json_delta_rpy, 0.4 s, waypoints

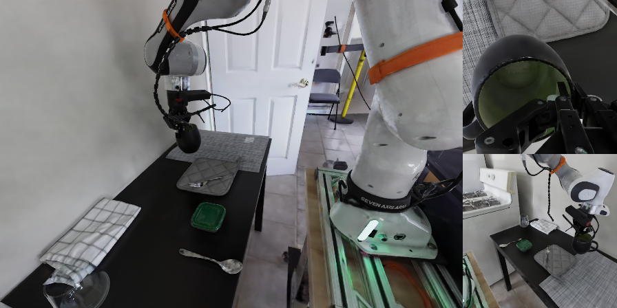R 627 -154 151, 5 19 -98, 19 96 20, 8. Camera 212 417 479, 28 -80 -54, -95 -30 -4

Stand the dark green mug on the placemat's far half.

{"arm": {"position": {"x": 17.7, "y": -111.8, "z": -21.5}, "rotation": {"roll": 0.6, "pitch": 0.7, "yaw": -9.2}, "grip": 0.00}}
